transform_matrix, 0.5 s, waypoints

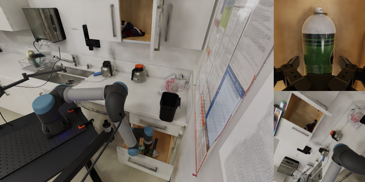R 517 -394 -340, 0 0 -100, -89 -45 0, 85. Camera 15 -805 770, 55 60 -57, 74 -67 0
matrix: 0.453 -0.891 0.003 0.517 -0.892 -0.453 0.002 -0.394 0.000 -0.004 -1.000 -0.340; gripper: 0.085

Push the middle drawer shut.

matrix: 0.462 -0.885 0.058 0.510 -0.887 -0.461 0.037 -0.399 -0.006 -0.068 -0.998 -0.225; gripper: 0.043
